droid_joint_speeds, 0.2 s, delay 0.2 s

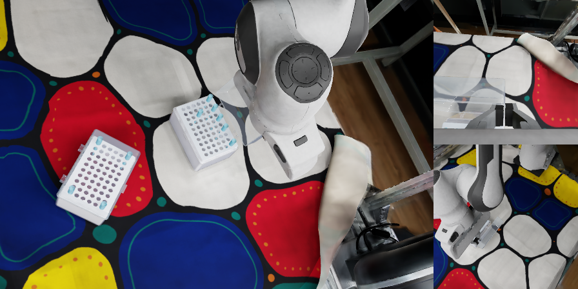R joints -24 30 31 -124 16 147 -61, 552 110 124, -5 39 -92, 99 11 -1, 2. Camera 731 -380 761, -23 50 -83, 39 83 40

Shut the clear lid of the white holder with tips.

[-0.45, 0.33, 0.22, 0.18, 0.30, -0.39, -0.48, 1.00]
